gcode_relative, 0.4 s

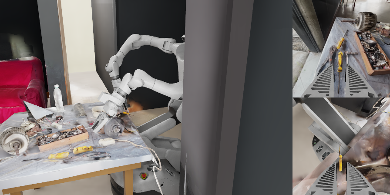R 184 -142 26, -20 23 -95, 76 65 1, 29. L 472 353 136, 66 9 -74, 14 -99 0, 34. Base. Camera 603 1684 800, -29 -89 -34, -95 31 0

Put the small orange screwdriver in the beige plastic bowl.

T1 G91 G1 X-2.7 Y2.7 Z-4.1 A0.2 B0.2 C0.2 S30.8
T2 G91 G1 X0.0 Y0.0 Z0.0 A0.0 B0.0 C0.0 S35.7
